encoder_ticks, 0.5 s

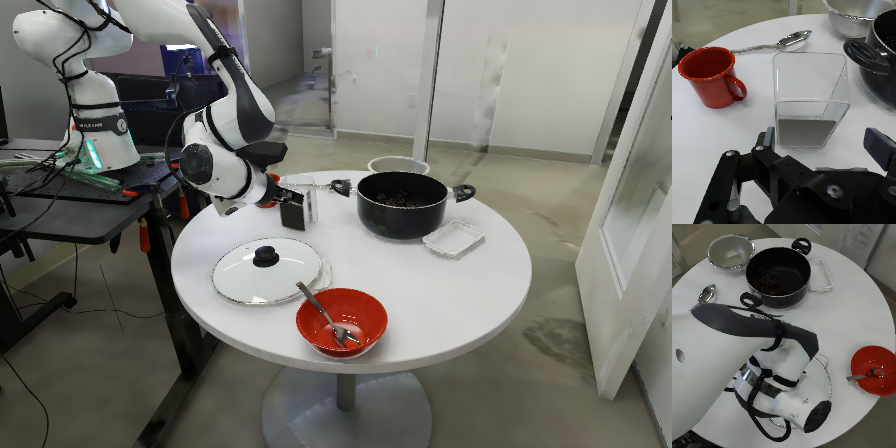R joints -37 46 9 -110 56 120 29, 542 -86 112, 20 81 -56, 97 -23 1, 85. Camera 838 -971 549, -16 86 -48, 98 19 0
1628,2572,2152,801,2683,3411,2381,85

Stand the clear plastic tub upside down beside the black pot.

1609,2633,2161,844,2689,3376,2364,84
